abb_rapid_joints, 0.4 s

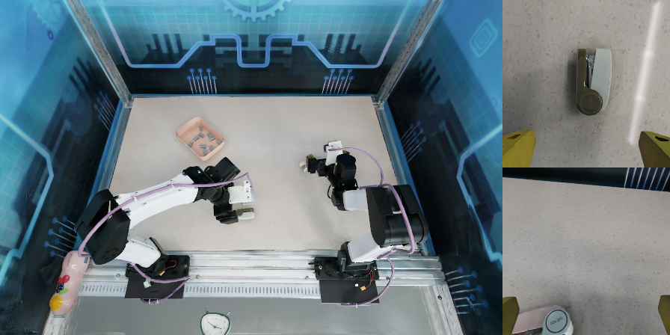R joints 5 89 22 43 -1 -5, 386 -265 83, 91 11 -40, 14 -99 6, 93. L joints -47 83 52 -42 11 32, 180 64 79, 6 -34 -94, -99 -15 -1, 71. Camera -169 -1 944, 50 1 -86, 1 -100 0
T_ROB_R: MoveAbsJ [4.9,88.8,22.0,43.1,-1.0,-4.8], vmax, fine, tool0;
T_ROB_R: g_MoveTo 93.0;
T_ROB_L: MoveAbsJ [-47.1,82.7,52.3,-41.8,11.4,32.3], vmax, fine, tool0;
T_ROB_L: g_MoveTo 70.9;

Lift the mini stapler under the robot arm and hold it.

T_ROB_L: MoveAbsJ [-47.9,84.0,51.5,-40.1,11.3,31.7], vmax, fine, tool0;
T_ROB_L: g_MoveTo 70.0;
